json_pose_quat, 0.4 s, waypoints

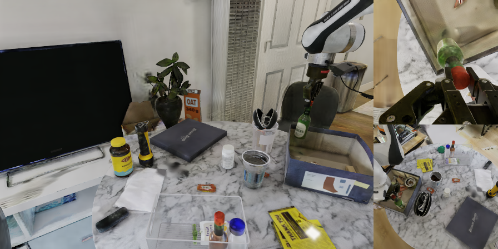R 537 -369 247, 2 2 -100, 9 100 2, 25. Camera 280 603 606, 64 -62 -45, -71 -71 -3
{"arm": {"position": [0.537, -0.369, 0.247], "rotation": [0.009, 0.044, 0.999, 0.009], "gripper": 0.025}}

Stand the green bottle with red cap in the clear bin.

{"arm": {"position": [0.539, -0.326, 0.350], "rotation": [-0.005, 0.051, 0.999, 0.002], "gripper": 0.000}}
